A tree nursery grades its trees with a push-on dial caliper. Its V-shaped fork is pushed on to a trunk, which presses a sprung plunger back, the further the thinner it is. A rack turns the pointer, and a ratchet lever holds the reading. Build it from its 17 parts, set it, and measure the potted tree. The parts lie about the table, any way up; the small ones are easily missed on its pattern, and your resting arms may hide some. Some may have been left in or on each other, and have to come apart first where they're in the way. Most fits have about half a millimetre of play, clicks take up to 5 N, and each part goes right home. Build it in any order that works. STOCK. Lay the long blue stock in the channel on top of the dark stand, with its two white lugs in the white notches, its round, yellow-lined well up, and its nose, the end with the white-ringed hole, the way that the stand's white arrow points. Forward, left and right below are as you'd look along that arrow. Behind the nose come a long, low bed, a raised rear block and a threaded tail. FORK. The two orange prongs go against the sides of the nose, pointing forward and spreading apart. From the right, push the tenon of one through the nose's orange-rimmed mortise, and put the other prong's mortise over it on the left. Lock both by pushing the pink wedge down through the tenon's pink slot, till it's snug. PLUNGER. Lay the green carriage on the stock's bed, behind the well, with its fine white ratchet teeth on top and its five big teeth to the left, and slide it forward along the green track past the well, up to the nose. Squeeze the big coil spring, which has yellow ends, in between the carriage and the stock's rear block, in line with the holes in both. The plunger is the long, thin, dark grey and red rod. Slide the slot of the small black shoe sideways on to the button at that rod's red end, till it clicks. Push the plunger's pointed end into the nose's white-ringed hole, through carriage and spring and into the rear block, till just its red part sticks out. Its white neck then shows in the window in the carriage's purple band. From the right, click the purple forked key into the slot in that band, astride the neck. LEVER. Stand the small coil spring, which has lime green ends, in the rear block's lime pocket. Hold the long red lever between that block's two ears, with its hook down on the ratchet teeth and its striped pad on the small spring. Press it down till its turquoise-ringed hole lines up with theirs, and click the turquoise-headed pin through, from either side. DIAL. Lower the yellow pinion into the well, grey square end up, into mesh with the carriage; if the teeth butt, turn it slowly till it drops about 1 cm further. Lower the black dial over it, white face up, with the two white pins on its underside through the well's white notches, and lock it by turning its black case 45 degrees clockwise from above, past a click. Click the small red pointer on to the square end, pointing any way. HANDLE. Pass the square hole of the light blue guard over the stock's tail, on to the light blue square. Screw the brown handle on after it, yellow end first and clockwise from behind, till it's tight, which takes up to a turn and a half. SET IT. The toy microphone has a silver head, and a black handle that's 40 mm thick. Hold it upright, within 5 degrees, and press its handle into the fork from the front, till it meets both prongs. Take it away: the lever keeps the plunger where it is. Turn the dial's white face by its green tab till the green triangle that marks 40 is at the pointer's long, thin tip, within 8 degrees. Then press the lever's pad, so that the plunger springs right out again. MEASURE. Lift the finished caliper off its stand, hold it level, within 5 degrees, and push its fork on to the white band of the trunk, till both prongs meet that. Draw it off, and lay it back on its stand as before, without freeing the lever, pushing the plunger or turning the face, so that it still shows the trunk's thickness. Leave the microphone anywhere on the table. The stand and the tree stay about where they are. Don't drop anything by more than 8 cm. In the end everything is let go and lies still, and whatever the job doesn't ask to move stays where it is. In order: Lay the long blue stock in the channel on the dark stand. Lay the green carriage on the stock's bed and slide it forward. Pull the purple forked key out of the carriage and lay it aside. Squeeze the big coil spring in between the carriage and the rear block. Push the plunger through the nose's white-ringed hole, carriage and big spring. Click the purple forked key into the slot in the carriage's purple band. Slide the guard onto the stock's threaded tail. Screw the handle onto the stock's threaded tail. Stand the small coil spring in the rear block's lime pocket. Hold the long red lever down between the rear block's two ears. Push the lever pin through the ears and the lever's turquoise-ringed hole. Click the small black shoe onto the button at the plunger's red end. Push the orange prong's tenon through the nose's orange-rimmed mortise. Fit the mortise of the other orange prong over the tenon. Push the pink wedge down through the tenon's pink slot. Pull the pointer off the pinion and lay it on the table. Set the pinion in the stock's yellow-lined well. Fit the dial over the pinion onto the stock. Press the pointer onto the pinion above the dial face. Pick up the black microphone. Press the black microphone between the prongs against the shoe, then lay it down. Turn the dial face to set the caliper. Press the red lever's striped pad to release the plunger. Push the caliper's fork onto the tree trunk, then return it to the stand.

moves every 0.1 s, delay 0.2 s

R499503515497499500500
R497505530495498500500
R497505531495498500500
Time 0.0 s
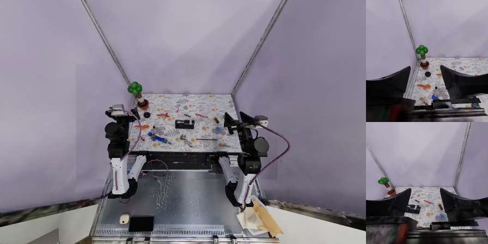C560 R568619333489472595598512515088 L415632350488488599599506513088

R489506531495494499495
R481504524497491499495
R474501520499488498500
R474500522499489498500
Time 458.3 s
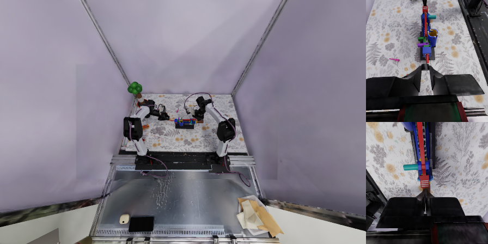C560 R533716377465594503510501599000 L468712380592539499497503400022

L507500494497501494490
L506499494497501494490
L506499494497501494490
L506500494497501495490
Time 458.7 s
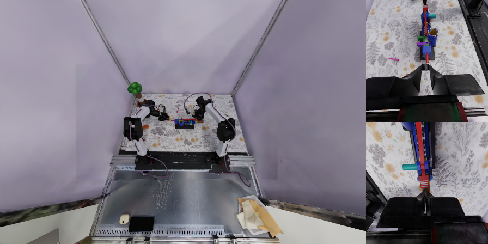C560 R533717377466594503511500599000 L468713380592539499498502400022

L504499496498501497490
L503499498
L502500499
hold
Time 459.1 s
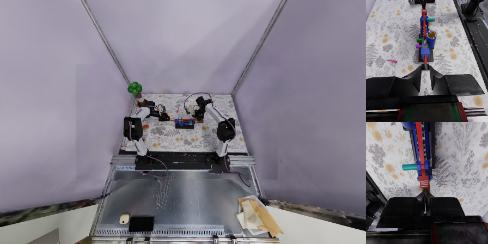C560 R533717377466594503511501599000 L469713379594535498498500400022

hold
hold
hold
hold
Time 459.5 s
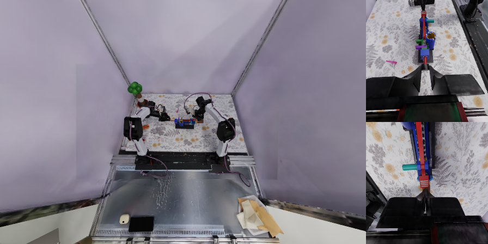C560 R533717377466594503511501599000 L469713379594534497497500400022

hold
L501501501
L502502502501500500490
L502504502
L502505501
L501507500
L501507499499500500490
L500505500
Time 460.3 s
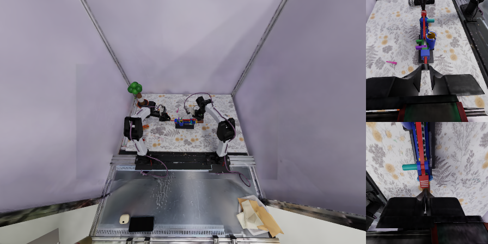C560 R533717377466594503511501599000 L470713379594534497497501400022

L500503500
hold
hold
hold
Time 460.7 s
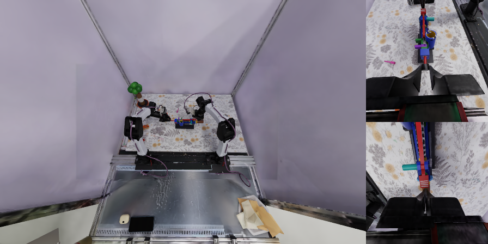C560 R533717377466594503511500599000 L470715379594534497497500400022

hold
L499501501
L499503501
L499504501
L499504501
L499504501
L499503501
L499504501
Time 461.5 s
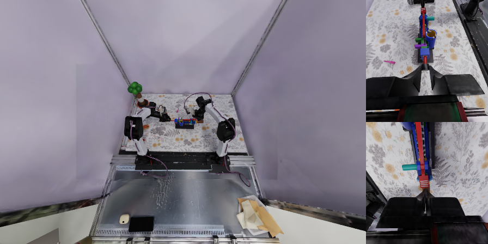C560 R533717377466594503511500599000 L470715379594534497497499400022

L499504501
L499504501
L499505501
L498506500
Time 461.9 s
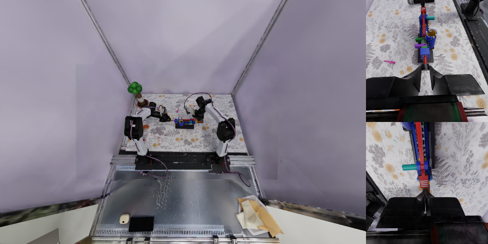C560 R533717377466594503511500599000 L470716379594534497497500400022

L498507500
L498507500
L498506500
L498506500
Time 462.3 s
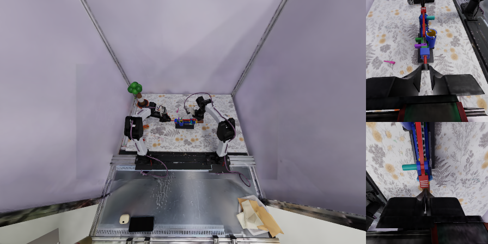C560 R533717377466594503511500599000 L470716379594534497497500400022

L498506500
L498506500
L498506500
L499503500
L499502500
L499502500
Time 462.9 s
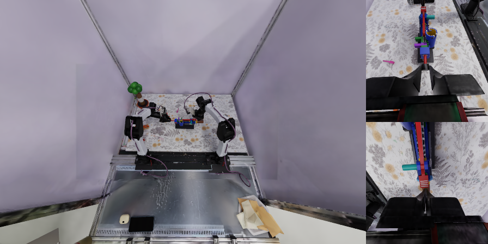C560 R533717377466594503511500599000 L470717379594533497497499400022

L499502500
L499502500
L499502500
L499502500
L499502500
L499502500
L499502500
L499502500
L498503500499499502490
L497505500499499503490
L497505500499499503490
L497506500499499503490
L498505500
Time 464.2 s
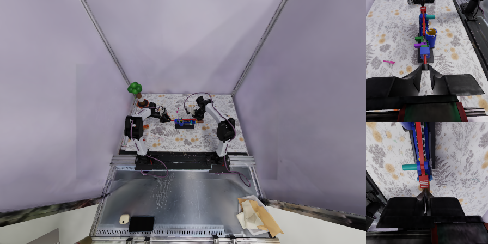C560 R533717377466594503511500599000 L470717379594533497496500400022

L498505501
L498505501
L498505501
L498506501
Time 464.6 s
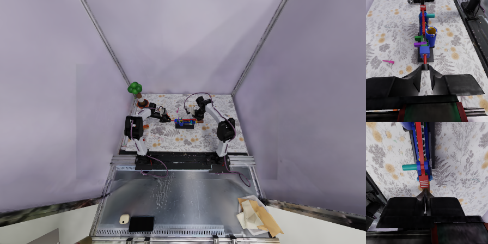C560 R533717377466594503511500599000 L470718379594533497497500400022

L498506501
L498503501
L498503500
L498503500
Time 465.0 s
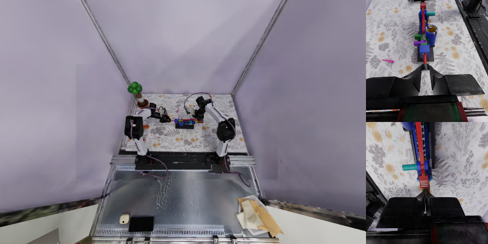C560 R533717377466594503511500599000 L470719379594534497497500400022

L499503500
L498503500
L498503500
L499503500
L499503501
L499502501
L499502500
L499502500
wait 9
R501502499 L498506500499500502490
R501505499 L497511499499500504490
R501505499500500499500 L495516498498499506490
R501505498 L494522497496499509490
R501505498 L493525497496499510490
R501505498 L492528496495499511490
R501505498 L492528495495499510490
R501506498 L493527495495499509490
R502505499 L494522496496499507490
R502502499 L495519497496499506490
L496516497497500505490
L496515497497500504490
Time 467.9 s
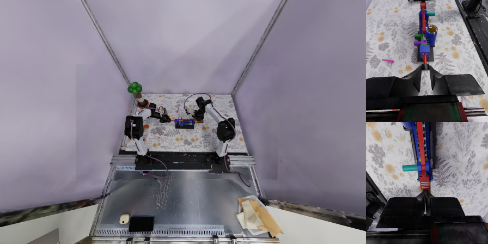C560 R533718377466594503510501599000 L470719379594534497497500400022

R501498501 L497512498498500504490
R501497502 L498510498498500503490
R500496502501500500500 L498507499499500503490
R500495502 L499504499500500502490
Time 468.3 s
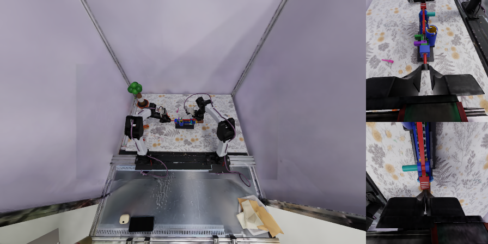C560 R533718377466594503510501599000 L470719379594533497497500400022

R500495503 L499504500
R500495502 L499505499
R500495503 L499505499
R500495503 L499505500
R500495503 L499505500
R500495502 L499505499
R500496502 L499505500
L499505500
L499505500
R502501499 L499505500
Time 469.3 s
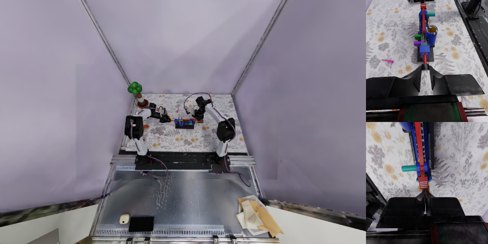C560 R533717378465594504510499599000 L470719379594533497497500400022

R502501499 L499505500
L499505499
L499505500
L499505499
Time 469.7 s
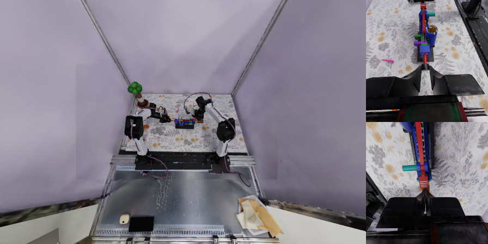C560 R533716378465594504510500599000 L470719379594533497497500400022

L499505499
R501492499501499500500 L499505499
R501483497 L499505500
R502474498507495503514 L499504500
R503467499514492506509 L499504500
R507466490520489508518 L499505500
R508464482524487509508 L499505500
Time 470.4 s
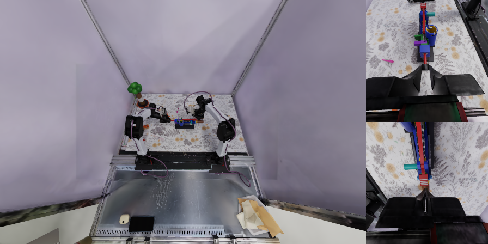C560 R533713378465594505509498600006 L470719379594533497497500400022

R508467480526487511518 L499505499
R504470484527487512511 L499505499
R496478491528487512518 L499505499
R488482495529488512511 L499505500
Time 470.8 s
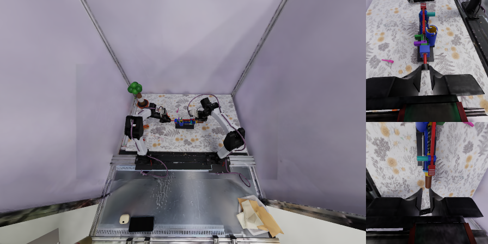C560 R537704370459589519500479598025 L470719379594533497497500400022

R473489499530489513509 L499505500
R461493502531489513500 L499505499
R450499503529489513500 L499505499
R448502508527492512500 L499505500
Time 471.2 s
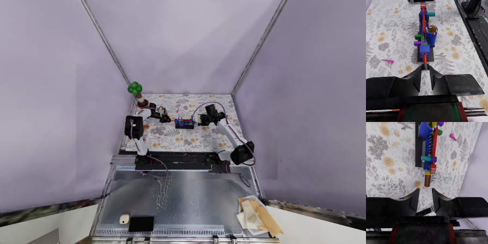C560 R536702364450579534494457590040 L470719379594533497497500400022

R454501511523496512500 L499505500
R456501512521497512500 L499505500
R456500511520498513500 L499505500
R455502509519498512500 L499505500
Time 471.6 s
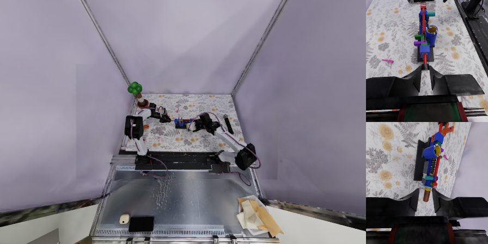C560 R522707361440569540485441579040 L470719379594533497497500400022

R453506507518497512500 L499505500
R454507507518498512500 L499504500
R455506506517498512500 L499505499
R461508503514498511500 L499505500
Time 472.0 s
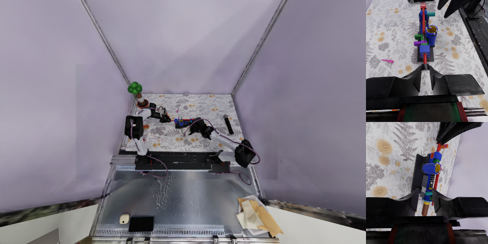C560 R509713360433560544483430570040 L470719379594533497497500400022

R468508502511498509500 L499505499
R476508500509499508500 L499505499
R484501502507500507500 L499505500
R487500500506500506500 L499504500
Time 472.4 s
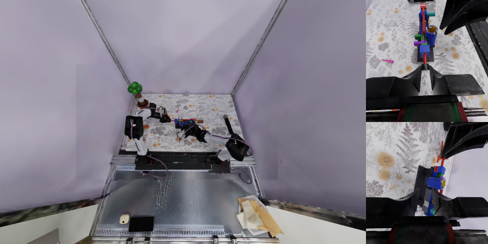C560 R499721359429555545481425563040 L470719379594533497497500400022

R488500500505500506500 L499505499
R488504498504500505500 L499505499
R490506497503499504500 L499505500
R493505498503500503500 L499504500
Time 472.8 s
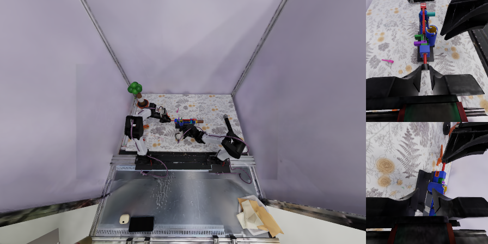C560 R495723358428553545481423560040 L470719379594533497497500400022

R493502499504500504500 L499505500
R493502498504500504500 L499505499
R493503498503500504500 L499504500
R495502498503500504500 L499505499
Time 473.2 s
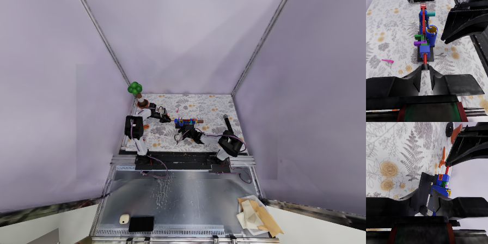C560 R493726357428553544480423560040 L470719379594533497497500400022

R496499499503500504500 L499505500
R497497500503500504500 L499505500
R498496500503501504500 L499504500
R498496500503501504500 L499504500
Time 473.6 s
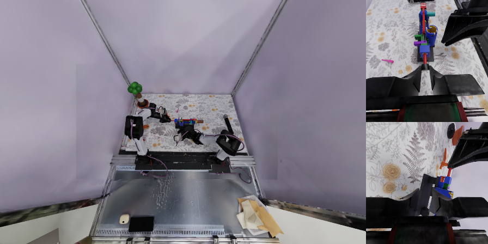C560 R491728357427553544479422560040 L470719379594533497497500400022

R499496500503501504500 L499505500
R499496500502500503500 L499505500
R499497500502500503500 L499504500
R498496501502500503500 L499504499
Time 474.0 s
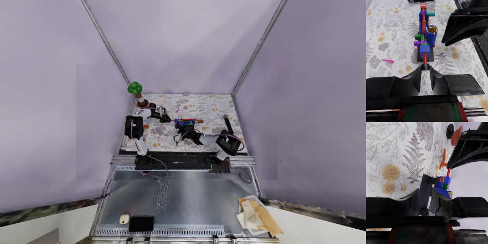C560 R491728357427552544480422559040 L470719379594533497497500400022

R498496501 L499505500
R499497500 L499504500
L499505500
L499505500
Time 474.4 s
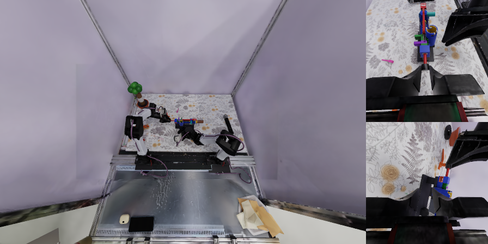C560 R491727357426550545482420557040 L470719379594533497497500400022

L499504500
L499504500
L499503500500500501490
L500500500
L500501497499501500514
L499501495499501500513
L494497493498501500512
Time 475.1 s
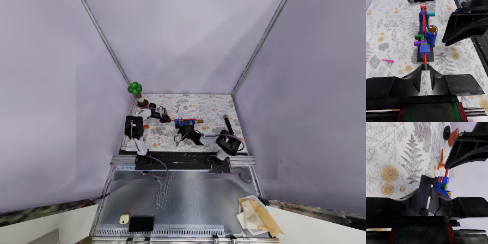C560 R491727357425549545482420557040 L470719379594533497497500400022

L492482492499502497500
L488464501504502493500
L485454511508501492500
L491455514510501490500
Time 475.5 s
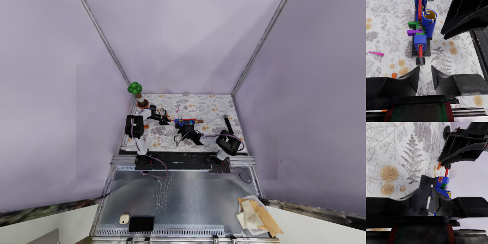C560 R491727357425549545482420557040 L466725376591541494498491400033

L500462509509502490500
L507469503507502490500
L510471504506502490500
L510471506507502490500
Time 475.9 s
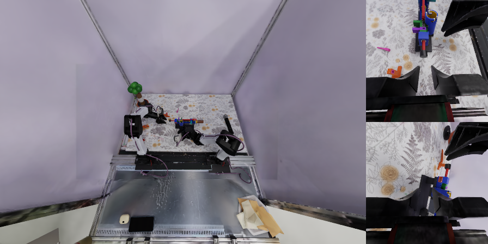C560 R491727357425549545482420557040 L461721378591542496499493400033

L510471506507502490500
L510472506507501490500
L509475504505501490500
L509480502504501491500
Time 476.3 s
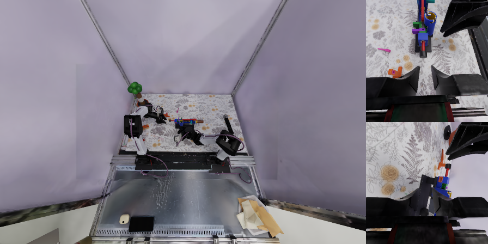C560 R491727357426549545482420557040 L461720378591541496498495400033

L507482502503500493500
L505487501502500495500
L504491500502500497500
L502495500
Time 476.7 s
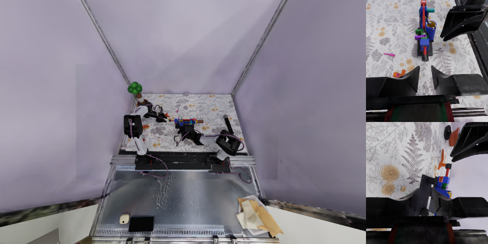C560 R491727357426550545482420558040 L462716379593536497497498400033

hold
hold
L500503500
L500503500
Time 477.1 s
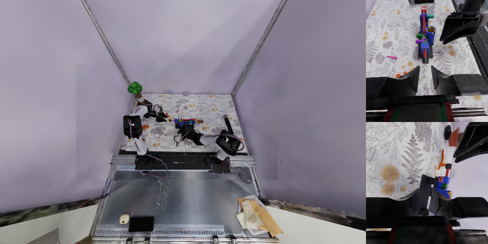C560 R491727357426550545482420558040 L463713379594533497497499400033

L499503500
L499503499
L499503499
L499503499
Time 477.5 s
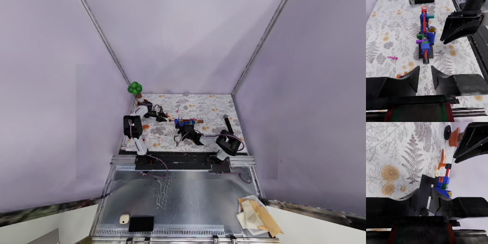C560 R491727357426550545482420557040 L463713380594533497497501400033

L499503499
L499503499
L494506504497499505507
L489509510497499509507
L485512516496499513505
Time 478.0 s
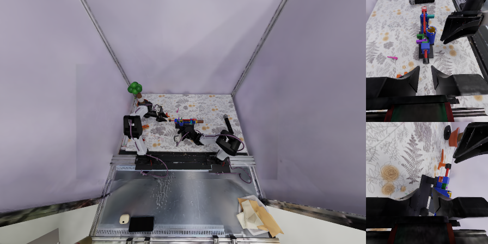C560 R491727357426549545482420557040 L463713380594533497497500400034

L482515521495498516500
L478519528494498517506
L475521533494497518506
L475519535495497517500
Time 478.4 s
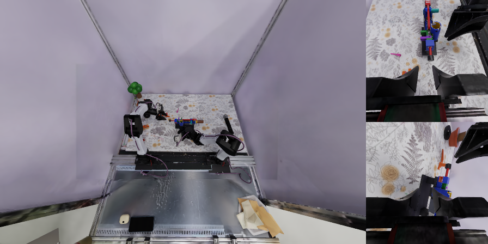C560 R491727357426549545482420557040 L461713385591542498497501400040

L478518532496496516506
L480517527496496514505
L483516524497497512500
L485516521497497510500
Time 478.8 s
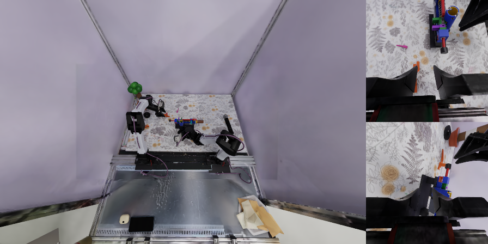C560 R491727357426549545482420557040 L457716396584554500499501400048

L488515513497498507500
L491517508496498505500
L494518506496498504500
L495519507497499503500
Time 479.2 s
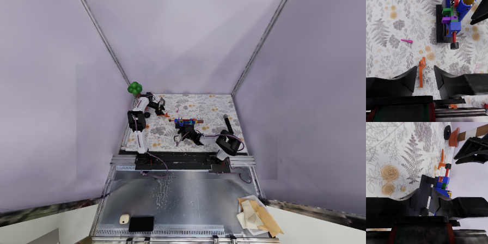C560 R491727357426549545482420557040 L455717402580559502500503400050

L496519508498499503500
L497518510499499503500
L498518511
L499517510
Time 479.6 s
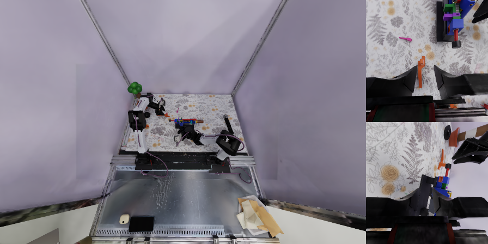C560 R491727357426549545482420557040 L455720402580560501501500400050

L499516509
L499513507
L499511506
L498511505
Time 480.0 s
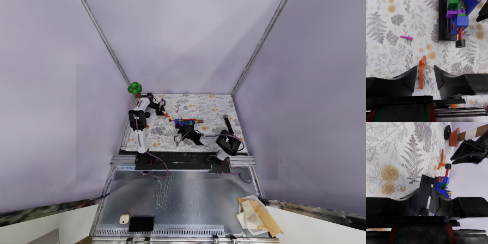C560 R491727357426549545482420557040 L455722404580560501502500400050

L498511505
L498511505
L499509504
L499505503
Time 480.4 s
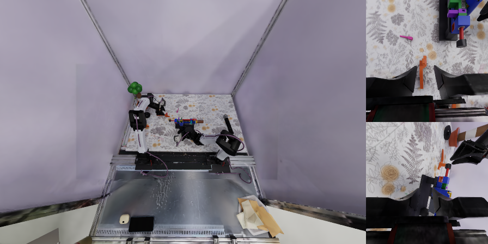C560 R491727357426549545482420557040 L455723404579561501502500400050

hold
hold
hold
hold
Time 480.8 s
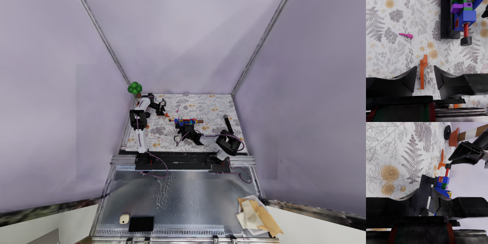C560 R491727357426549545482420557040 L454725405578562501502500400050

hold
L503506502500501499489
L507512505501501499489
L509518505501501499485
